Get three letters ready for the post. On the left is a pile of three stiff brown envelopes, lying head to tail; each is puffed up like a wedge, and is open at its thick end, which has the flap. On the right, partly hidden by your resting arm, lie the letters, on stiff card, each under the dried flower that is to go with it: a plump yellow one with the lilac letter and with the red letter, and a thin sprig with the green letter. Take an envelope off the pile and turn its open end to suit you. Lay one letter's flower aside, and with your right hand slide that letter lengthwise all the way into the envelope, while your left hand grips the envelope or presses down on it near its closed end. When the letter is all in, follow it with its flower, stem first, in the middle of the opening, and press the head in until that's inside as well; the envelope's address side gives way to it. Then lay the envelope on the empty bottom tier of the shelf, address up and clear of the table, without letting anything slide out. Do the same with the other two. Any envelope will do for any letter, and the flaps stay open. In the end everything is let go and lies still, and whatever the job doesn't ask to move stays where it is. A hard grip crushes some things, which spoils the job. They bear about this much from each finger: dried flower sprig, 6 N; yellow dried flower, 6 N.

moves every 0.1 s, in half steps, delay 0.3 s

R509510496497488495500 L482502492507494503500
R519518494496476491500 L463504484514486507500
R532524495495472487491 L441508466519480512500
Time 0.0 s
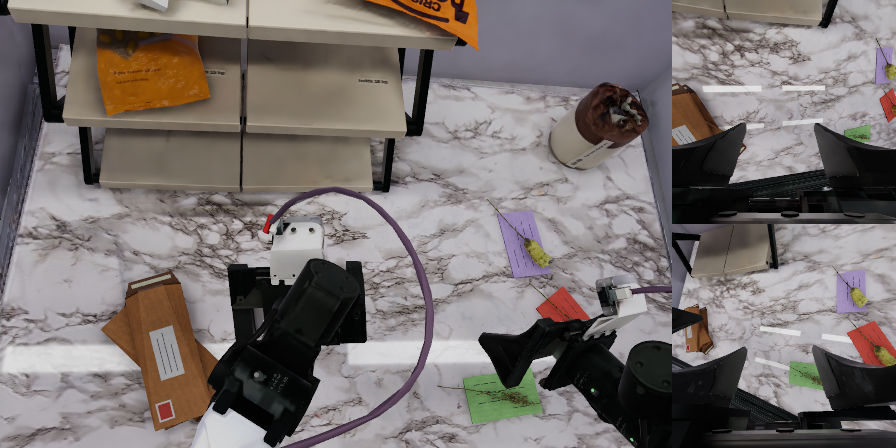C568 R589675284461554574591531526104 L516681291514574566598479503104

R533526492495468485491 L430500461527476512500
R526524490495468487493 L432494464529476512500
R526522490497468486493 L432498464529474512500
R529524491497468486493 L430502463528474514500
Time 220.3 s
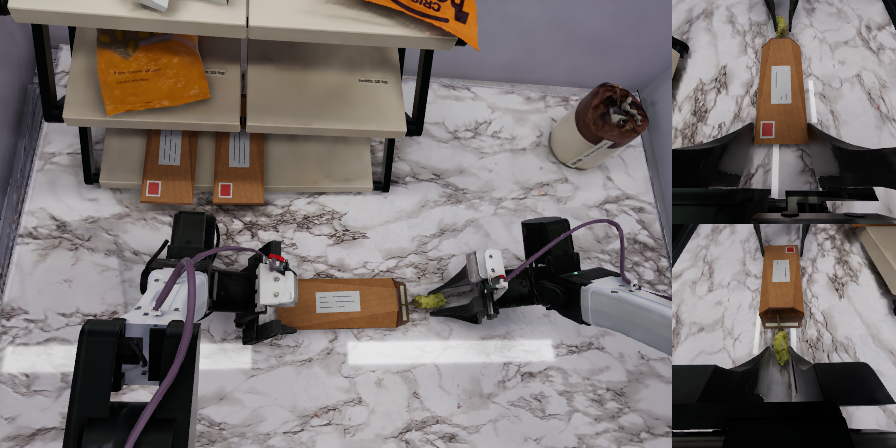C568 R570712300408538491490500599027 L518713298593537505506500400080

hold
hold
hold
hold
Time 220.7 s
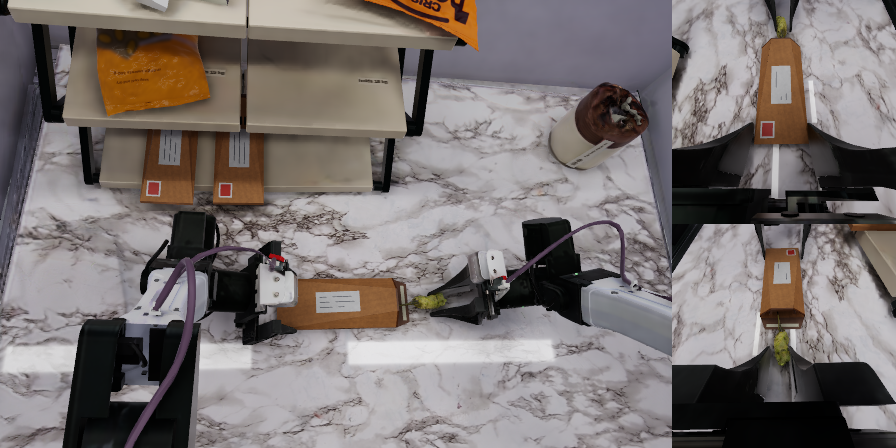C568 R570712300408537491489499599027 L518713298593537505506500400080

hold
R498498502500500500480
R499498504502500500480
R488496509502502502487
R476494512503502503490
R466494512503502505490
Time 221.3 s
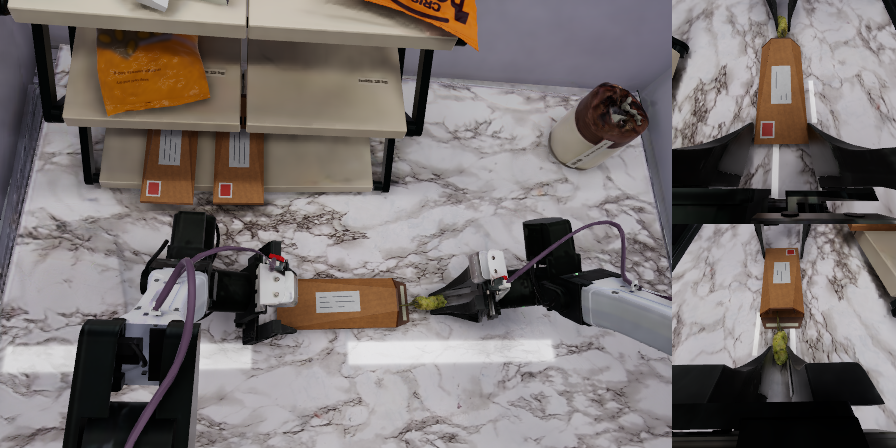C568 R570712300408537491490499599018 L518713298593537505506500400080

R458494512503502505490
R447492510506500507490
R438492508506498509490 L505502495
R434492509508496508490 L508502492
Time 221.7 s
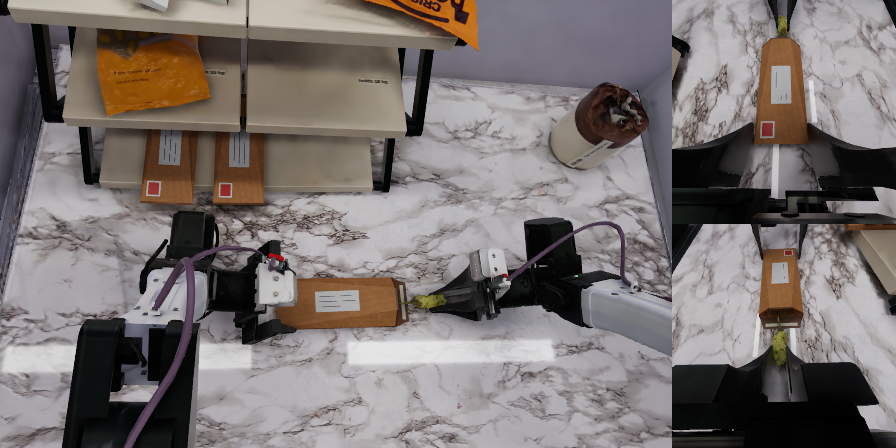C568 R569712301407536493492500600018 L517713299593537506506500400080

R427492504509494510490 L512502489
R422492501509492512490 L516502488
R419492494511490512490 L521502485500508498490
R416492490511488514490 L525500482502508498490
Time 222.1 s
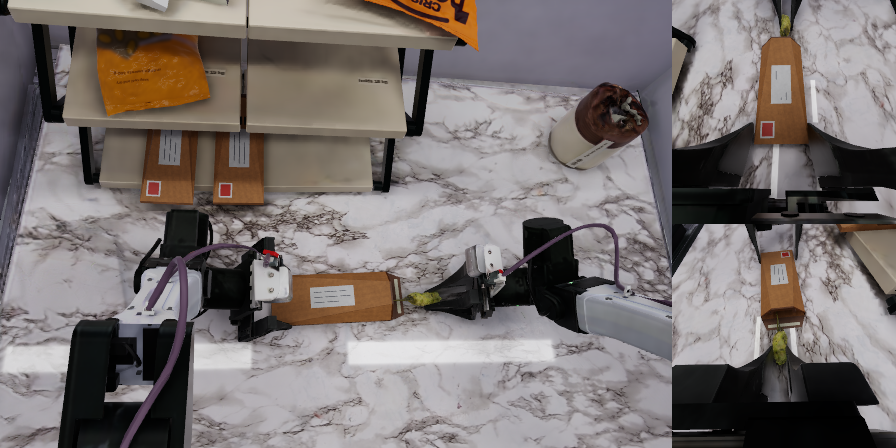C568 R567712302406534495496502600018 L515713300592538508509500400080

R412492483511486514490 L528502479501510496490
R416492480511484512490 L532502478501510496490
R414492474511482512490 L535502476501512496490
R413494470510480510490 L537502473501514496490
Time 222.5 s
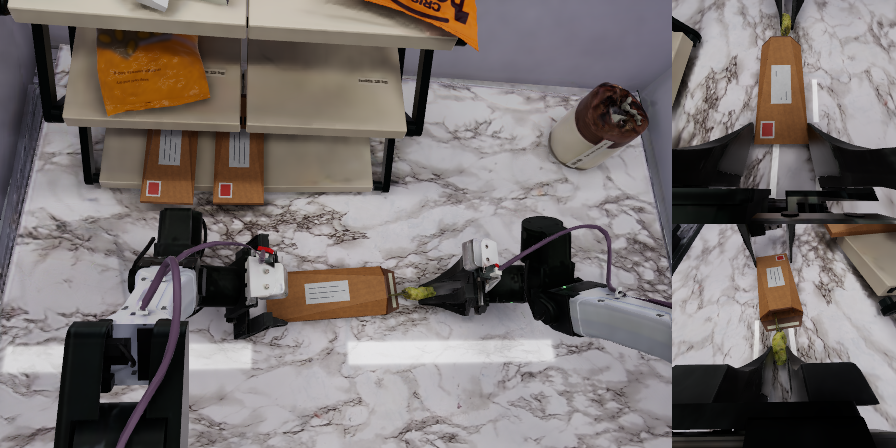C568 R565712305405531499500502600018 L513713301592539511512500401080

R410494467511480512490 L539502473501514494490
R408496464510478510490 L541500472501516494490
R405498460509478510490 L544500469501516494490
R406500456508478508490 L546502469501516494490
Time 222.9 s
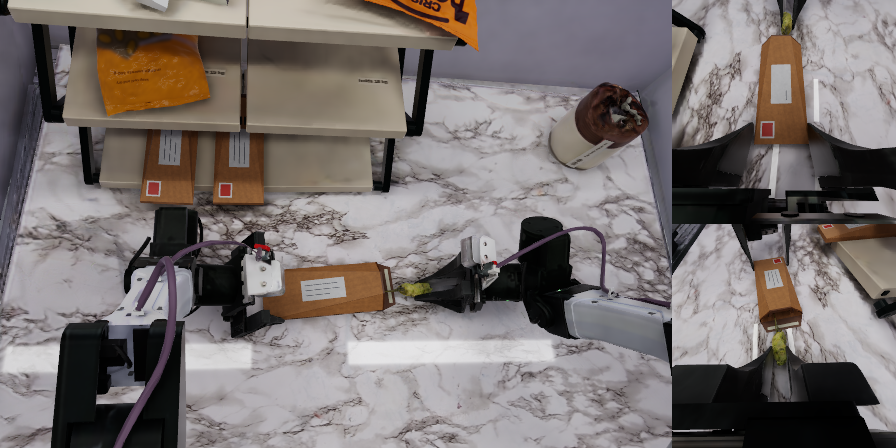C568 R564712306404529501501501600018 L512713302591539513514500401080

R408500455508476508490 L550502466500518492490
R411500452508476506490 L552502466500518492490
R413500452508476506490 L554502465500520492490
R413500450507476505490 L554500465502520491490
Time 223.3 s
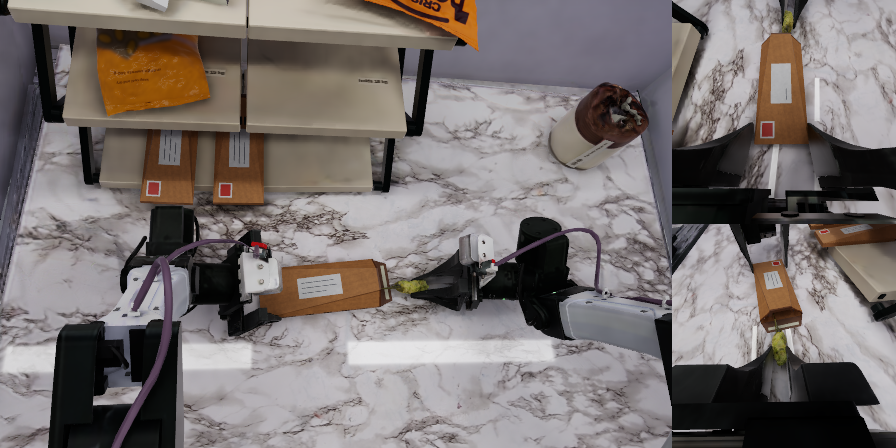C568 R563712307404527502502501600018 L511713303591540514515500401080

R413498450507476505490 L554500465502520491490
R415498450507476505490 L553502463502520491490
R415498450507476505490 L553502463502520491490
R415498450507476505490 L553502463502520491490
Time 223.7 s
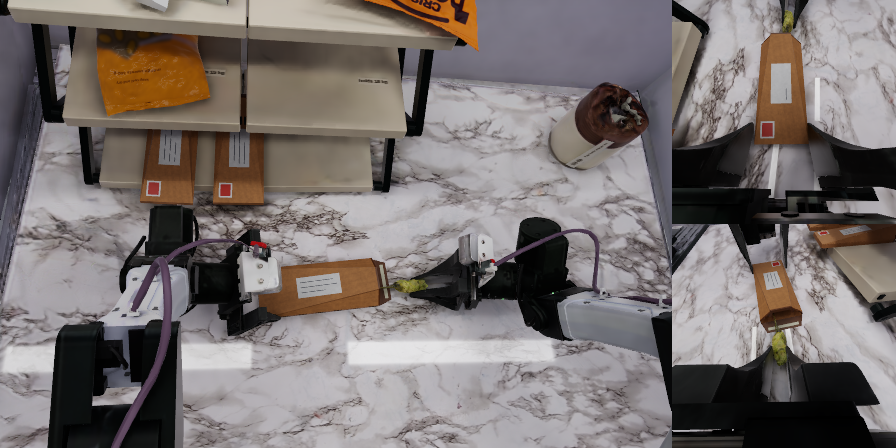C568 R562712307404526502502501600018 L510713303590541514515500401080

R429500449507474503490 L553500463502520491490
R443502447506474501490 L553500463502520491490
R457504446506474501490 L553500463502520491490
R470502447504474499490 L555502463500520490490
R482502449499476496490 L553500463502520491490
R494504448495478495490 L553500463502520491490
R505504450489480496490 L552502466500518490490
